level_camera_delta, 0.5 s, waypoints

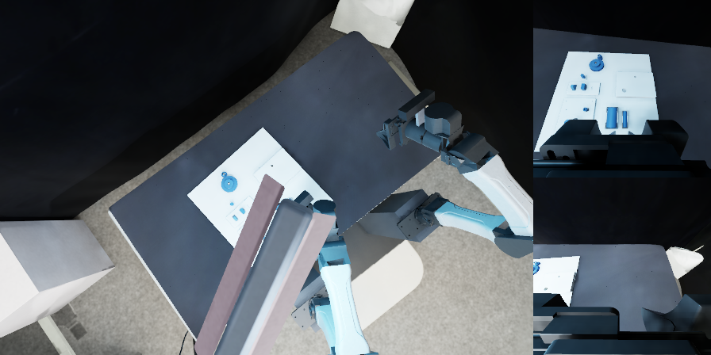R 371 843 266, -44 67 59, 80 0 60, 74. L 107 947 11, -42 76 49, 73 -4 69, 23. Camera 1075, 0 99 13, 100 0 0

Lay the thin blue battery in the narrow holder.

R500500500 L503505489495500501501
